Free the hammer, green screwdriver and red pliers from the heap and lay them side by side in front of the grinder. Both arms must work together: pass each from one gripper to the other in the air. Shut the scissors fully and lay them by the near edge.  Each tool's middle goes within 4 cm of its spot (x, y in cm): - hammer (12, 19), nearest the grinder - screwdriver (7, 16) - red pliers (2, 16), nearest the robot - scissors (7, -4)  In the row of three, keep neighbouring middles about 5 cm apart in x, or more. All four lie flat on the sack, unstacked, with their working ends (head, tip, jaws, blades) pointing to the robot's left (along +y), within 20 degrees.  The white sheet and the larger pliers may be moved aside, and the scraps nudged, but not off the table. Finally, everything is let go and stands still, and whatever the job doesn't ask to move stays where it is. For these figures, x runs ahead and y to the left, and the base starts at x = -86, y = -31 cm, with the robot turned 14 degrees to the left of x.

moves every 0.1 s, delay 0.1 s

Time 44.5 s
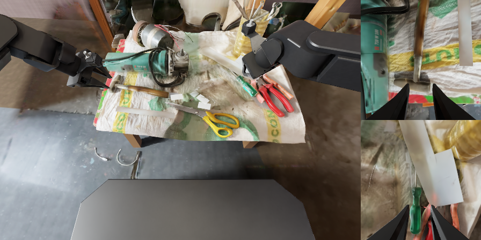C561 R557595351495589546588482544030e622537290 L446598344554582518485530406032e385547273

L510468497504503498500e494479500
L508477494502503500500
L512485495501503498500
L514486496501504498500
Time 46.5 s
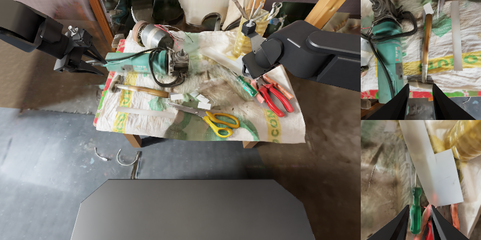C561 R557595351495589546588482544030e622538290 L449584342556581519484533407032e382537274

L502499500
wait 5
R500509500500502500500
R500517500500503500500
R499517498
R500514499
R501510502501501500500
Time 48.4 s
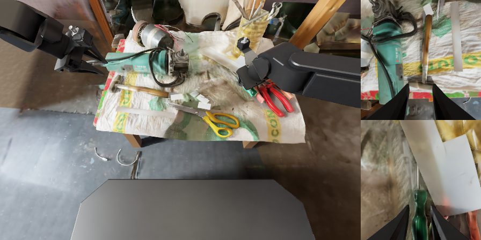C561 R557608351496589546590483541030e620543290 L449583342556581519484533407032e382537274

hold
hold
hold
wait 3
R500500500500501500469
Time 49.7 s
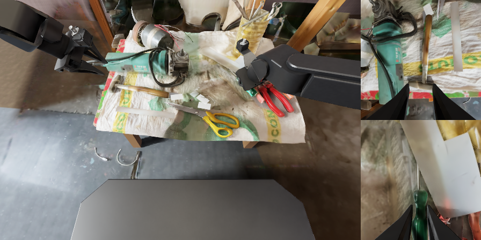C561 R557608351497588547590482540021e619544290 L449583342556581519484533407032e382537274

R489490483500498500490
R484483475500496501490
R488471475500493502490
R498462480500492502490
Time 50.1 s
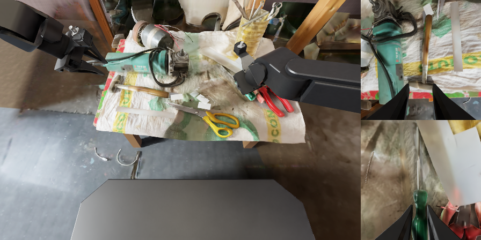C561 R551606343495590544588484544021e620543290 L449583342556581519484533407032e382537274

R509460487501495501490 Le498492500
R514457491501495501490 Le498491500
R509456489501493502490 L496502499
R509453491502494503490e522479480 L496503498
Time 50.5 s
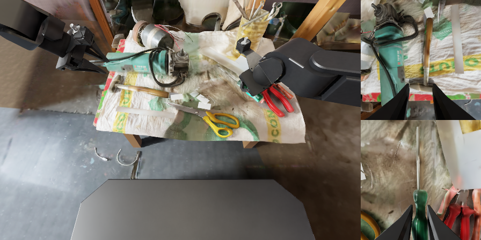C561 R552595336490591540583486554021e625537286 L450583343557580519483534408032e382535275

R502454490501491504490e518481483 L497502499
R494457488501488504490 L497501499
R495464493502491502490 L497501499
R487472495502491503490 L503497495
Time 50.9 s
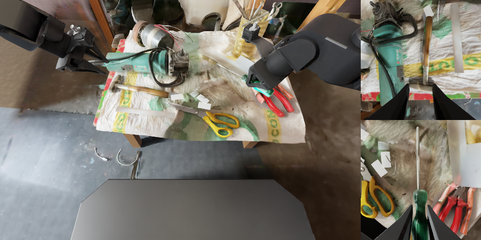C561 R549583330481592535574490566020e629533283 L449583343556581519483533407032e382535274

R477480493500488503490 L510494491500499499500
R479483496500490503490 L511494491
R471484499501489503490 L516490487
R467487499500487503490 L523486482500500498500
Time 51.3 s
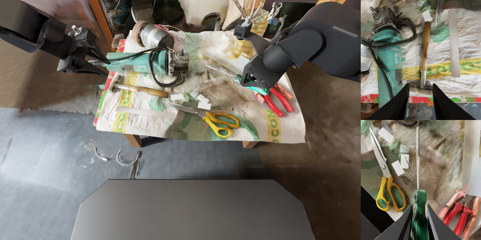C561 R542581326474592529564494577020e626532286 L453582340556580520486533407032e381534273

R469489499500489503490 L523486482
R471490501500490503490 L523486480
R470491500499488503490e482491517 L525484480500501498500
R471491502500490503490e482490517 L524484480
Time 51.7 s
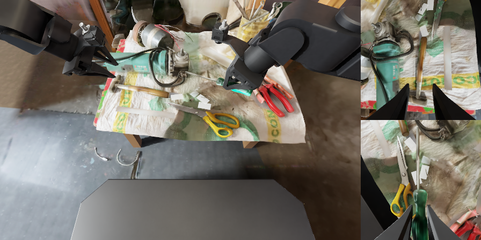C561 R528580324466592520549500587020e620532293 L463576332558579520487533407032e381533273

R471492502500489502490 L524486480
R469496498498488502490 L526485479500501498500
R471495500499490502490 L525485480501502498500
R474494500500491502490 L524491483
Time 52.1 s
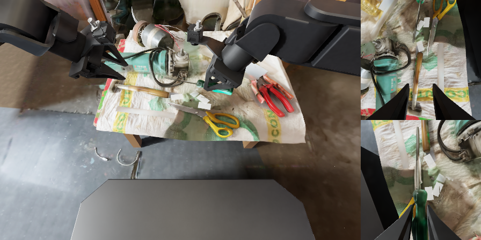C561 R516580322461591511533503594020e612532299 L471572325560578520488534407032e381532273

R480494501499492501490 L524494487
R481494502499493501490 L524496488500503498500
R484493503500495501490 L525495490500503497500
R488493503501496501490 L520496492
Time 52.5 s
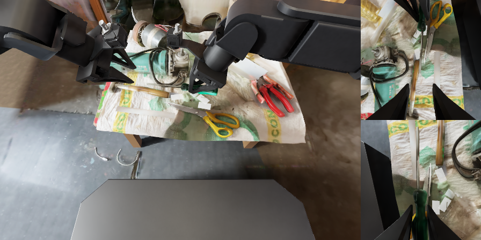C561 R508581321459591505523506597020e606533303 L477570322560577521489535407032e382532275

R493493503 L515498493499503499500
R494493503501498501490 L514499494499503499500
R494493503500497501490 L514500496
R492493503 L515500496
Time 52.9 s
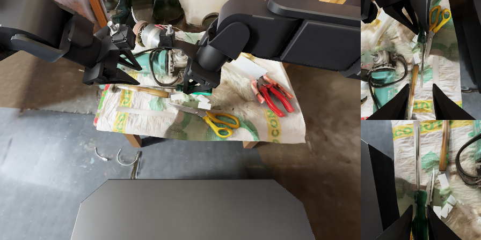C561 R505581320458591502519507598020e603533305 L480570321560577521488534407032e383533277

R492493503501498501490e493489505 L515501496
R492493502501497501490e493488505 L515501496
R496493504 L513500496
R497493504 L510500497
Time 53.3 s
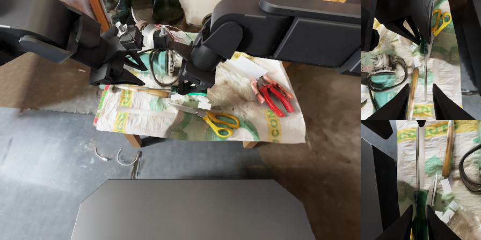C561 R502581320457590501516507598020e601532306 L483570320560577521488534407032e384534278

R500493503 L507500498
R500493503 L506500498
R500493503 L506500498
R500493503 L507500498
R500494503 L505500498
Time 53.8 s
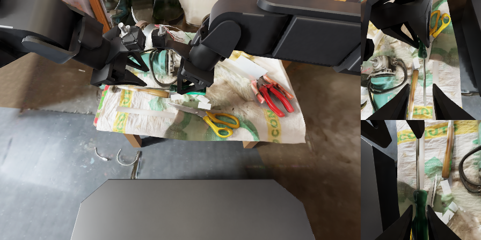C561 R502580320457590501516507599020e600531307 L484570320561577520487534407032e385534279

R500496502 L503500499
R500498501
R500498501
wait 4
L505507502500498500500
L509514503500497499500
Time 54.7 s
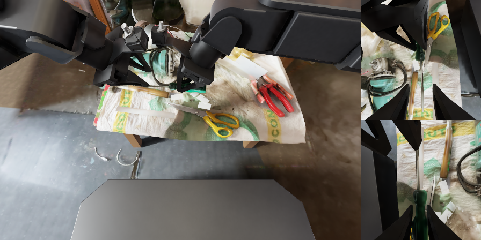C561 R502579321457590501516506599020e600531307 L485571321561576521489535407032e386536280

L512518501
L510515501499499500500
L508510504
L505509504
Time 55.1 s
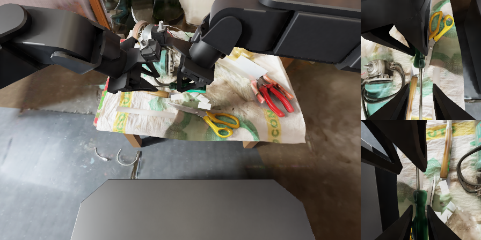C561 R502579321457590501516506599020e600531307 L490576321561576521490534407032e389539282

L502507505
L502507505
L502507507
L502508507
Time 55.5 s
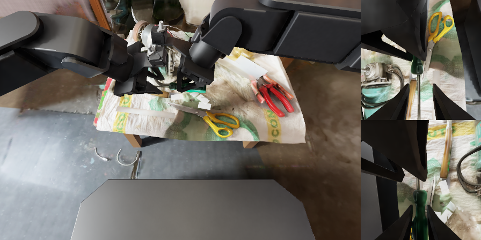C561 R502579321457590501516506599020e600531307 L492578320561576521489535407032e390541284

L501508508
L499507507
L498505506500498500467
L497503506500498500467
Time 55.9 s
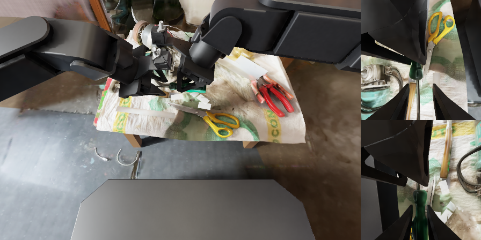C561 R502579321457590501516506599020e600531307 L493580321562576521489535407019e391542285

L497502505499498501481
L496502504
L497502504
L497501504
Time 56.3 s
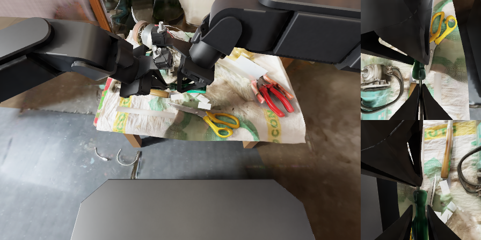C561 R502580320457590501515507599020e600531307 L493580321562576522490535407004e391543285

L497501503
L496501503
L497501503
L497501503
L497501502
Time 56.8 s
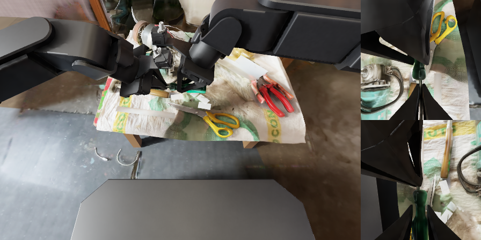C561 R502580321457590501516507598020e600531307 L493580322562576521490534407004e392543285

L498501502
L498501502
L498500501
L499500501
hold
R500500500500500500522
R500500500500500500522
R501500500500500500520
L503495497
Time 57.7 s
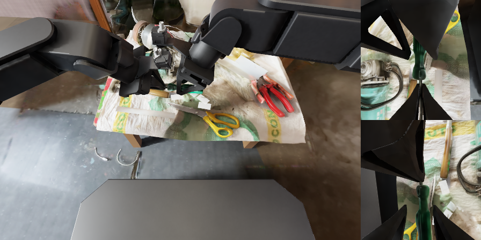C561 R502580321457590501516507598041e600531307 L492582323559578522491533406004e392543285

L503495496
L502496497
L501497498
R506494499 L501497497
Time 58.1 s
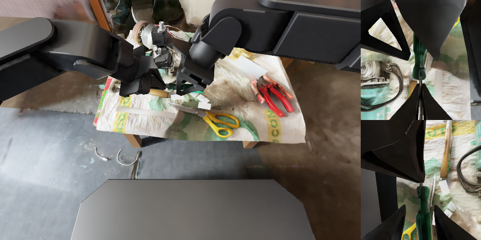C561 R502580321457590501516507598041e601530306 L492582323560577521491533406004e392543285

R511488499 L501498498
R523482500501502500500 L493501501
R534481502502505501500 L485503504499501500496
R531485500501505501500 L482505508498500501496
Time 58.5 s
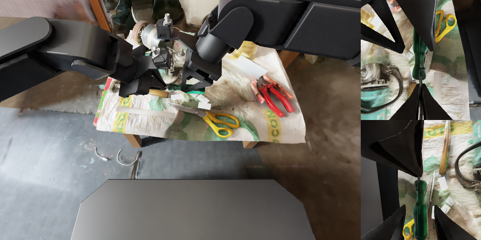C561 R509574321457590503517505598041e606528304 L491581321562576519487534407004e391542284

R530494499501508501506 L475509514497500502496
R529500499502510502506 L468512517495501501496
R533504498502511502500 L461512522496499502496
R534508499502512502505 L460513525497499503496
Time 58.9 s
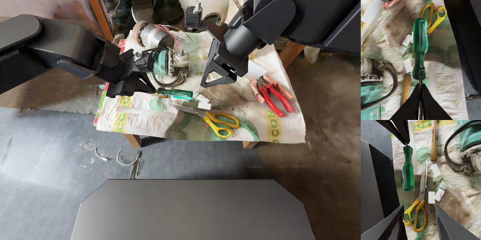C561 R520572322456589512530502595046e617526296 L481585323562578511482528406004e388540281

R531513496502512502505 L463513522496500502496
R531515496501512502500 L464513522496499502496
R531514496501512502504 L465519522497498502496
R533514497502513502500 L469524520498498501496
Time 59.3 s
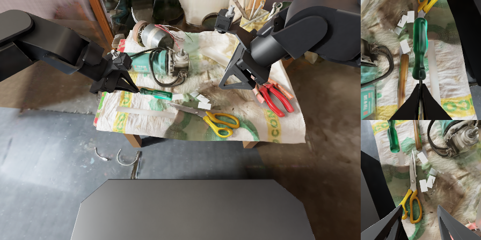C561 R531575323455586524546499589051e627528286 L469591328561579505477524406004e386539279

R530513496501512502500 L476524515497498501496
R532514496501513502505e521511470 L485533509497498501496
R534514497502514503505e521511468 L492536508e507524501
R528513495500511502500 L499530504497499499496
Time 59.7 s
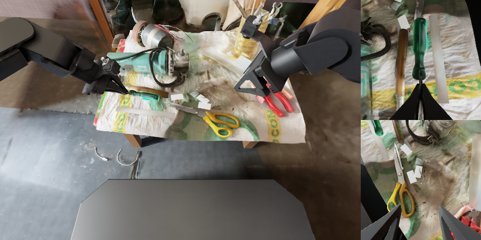C561 R543579323457583535561498579057e634530277 L460601333559581505478523405004e386542278

R530513496501512501505 L506522502497500498496
R531512499503514503505 L505517504
R530514494500512501500 L503513504
R532513496500512500505 L503512501
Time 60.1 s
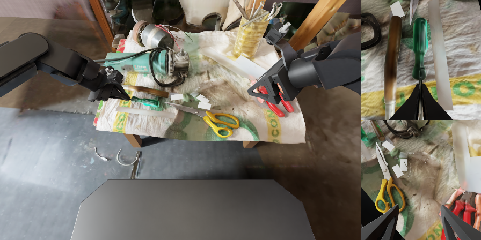C561 R555583323462581545575498567061e640531267 L460608332560580503477521405004e387547278

R531512498503513502500 L505508502
R530514496501512501500 L505507502
R531515494500512501505 L504507502499500500520
R532512497502513503500 L503507501499500500520
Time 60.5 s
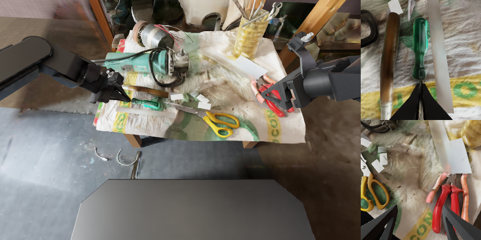C561 R564586325467577555584497554066e643530259 L461608333560580504477521405007e388548278

R532514495500512501500 L504506501499500500517
R532518495499512500500 L503506501
R531520498501513502500 L503505501
R529520495499511501500 L502504500
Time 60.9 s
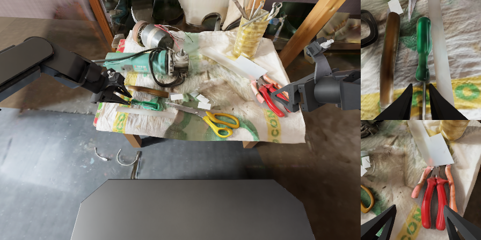C561 R574590325473573563592499540069e645530253 L461609333560580503477521405023e388548278

R525521497498508499505 L498497500
R517521499500506500505e501508493 L494490499
R513519496498504500500e501508495 L489476499
R508512496497502499500 L485464499
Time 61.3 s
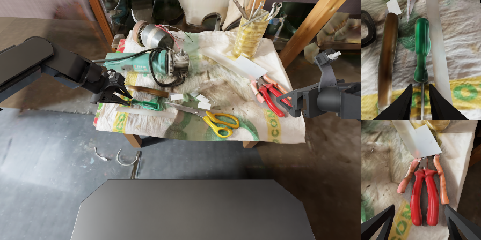C561 R580597323478573564595500533073e646531251 L461608331561579500477518404023e387547278

R505503500 L482463503503498501500
R504501501 L489465500503499501500
R504501501 L497469495
R504501501 L499470495
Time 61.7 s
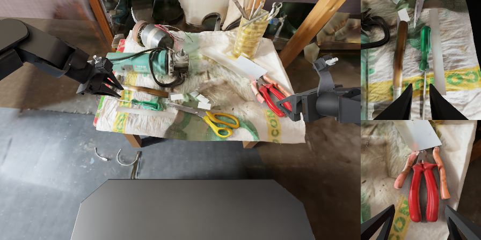C561 R581597323478574564595500532073e646532250 L458596332561579503479519404023e385541276

R503501500 L496475495
R502501500 L496480495
L497485496
L497487496
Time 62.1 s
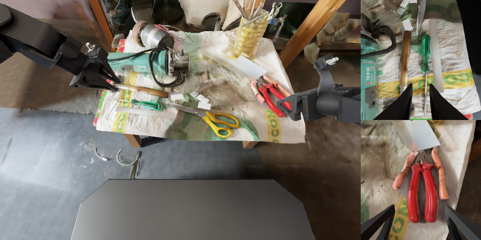C561 R581597324479574564595500532073e646532250 L458590332560580503479520404023e384537276

L497487496
L497485496e495484497
L498485496e495483497
L497486495
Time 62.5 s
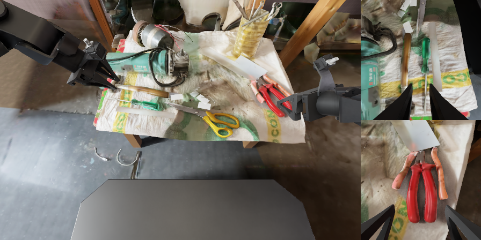C561 R581597324479574564595500532073e646532250 L458587331560580503478520404023e383535276

L498487495
L497490496
L497492497
L497494497
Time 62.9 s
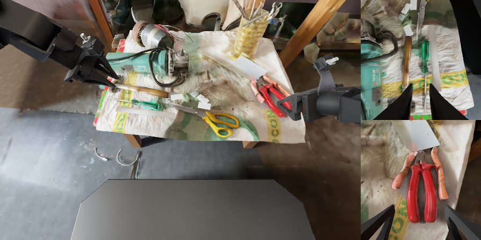C561 R581597324479574564595500532073e646532250 L458585331560580503478520404023e383533276

L497494497
L496494497
L496494497
L497495498
L500497499
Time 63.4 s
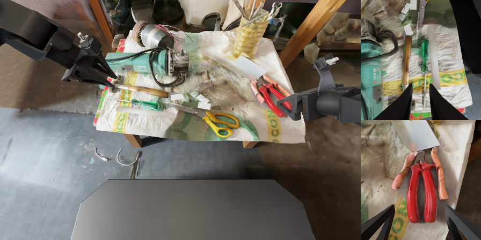C561 R581597324479574564595500532073e646532250 L457584330560580503478520405023e382532275

hold
hold
hold
R501509500
R501518500
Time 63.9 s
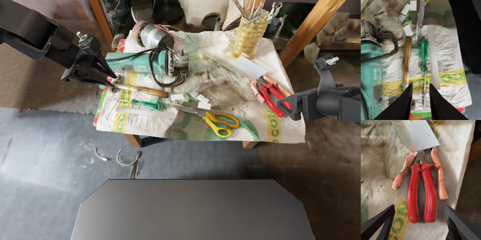C561 R582597324479573565595499532073e646532250 L458584330560580503478521405023e382532275

R501518498
R498520495
R493519495
R493523494498498501500
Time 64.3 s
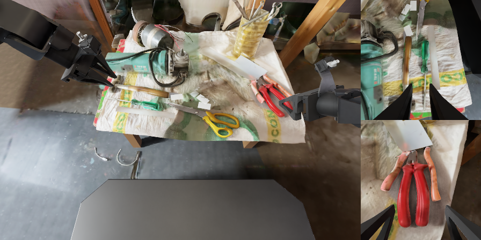C561 R585601326482572567596497529073e646533250 L458584330560580503478521405023e382532275

R490520495498497501500
R491518495497498501500
R491514495497498502500
R490515494497498502500
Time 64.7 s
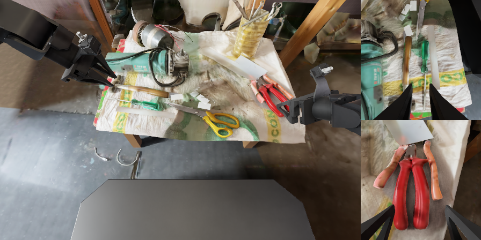C561 R585604326481572567595497531073e646534251 L458584330560580503478521405023e382532275

R491516494
R490518494
R490514494
R491512494
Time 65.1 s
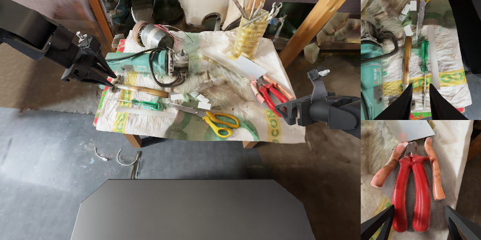C561 R585606326480572567595498531073e645535251 L458584330560580503478521405023e382532275

R492512494
R492512494
R492512494
R493511493
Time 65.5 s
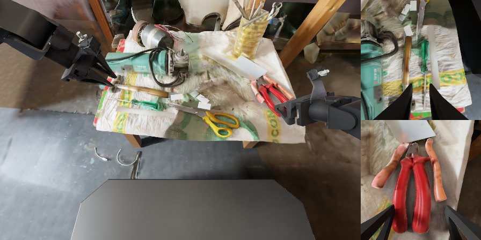C561 R584606326480571567595498531073e645535251 L458584330560580503478521405023e382532275

R493511493
R493511493
R495510493
R497510493
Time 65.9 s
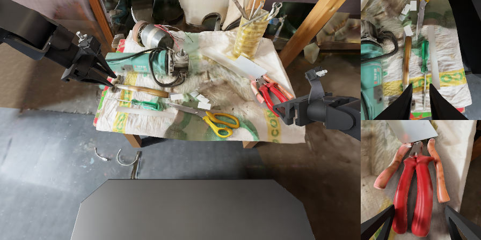C561 R583606326479571567595498531073e645536252 L458584330560580503478521405023e382532275

R497509494
R497509493
R497509494
R497509493
R497509494
R497509494
R497509494
R497509494
R498509494
R497502493498501500506
R497494493498502500506
R491497491498504500505
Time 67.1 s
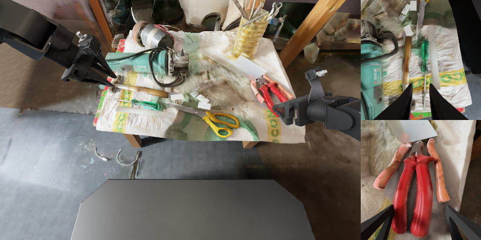C561 R584607326481572567596498530077e645537252 L458584330560580503478521405023e382532275

R490499493499506501500
R486501494499504502500
R489502495
R492500498
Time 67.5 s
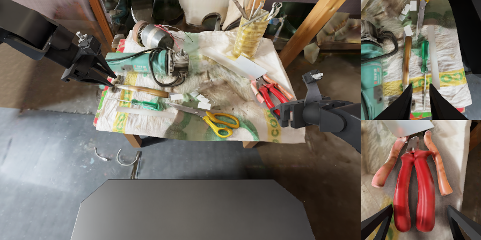C561 R582609324486574566597498522079e644539254 L458584330560580503478521405023e382532275

R495501500
R496501500
R496500500
R497500500
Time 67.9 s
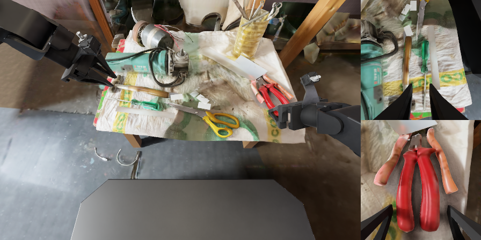C561 R582609324486573566597498523079e643540254 L458584330560580503478521405023e382532275

R497500500
R497500500
R497500500
R497500500
R497500500
R497500500
R497500500
R497500500
R497500500
R497500500
R497500500
R497500500500500501460
R497500500500500501460
R500499501500500500460
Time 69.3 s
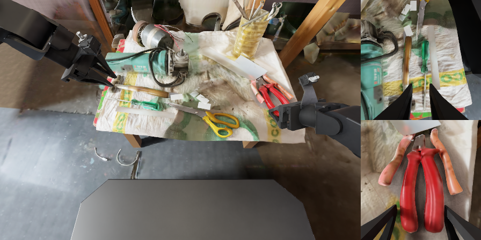C561 R580609323484573566597500524057e643540254 L458584330560580503478521405023e382532275

R503499501500501500460
R504499501500501500460
R503499501500501499460
R504495497
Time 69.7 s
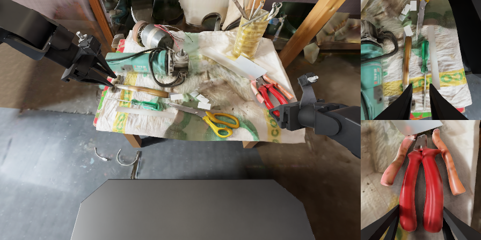C561 R580609323484573566597500524057e643540254 L458584330560580503478521405023e382532275

R505492493
R506480485500497500490
R507468479500493501490
R508469484501495501490
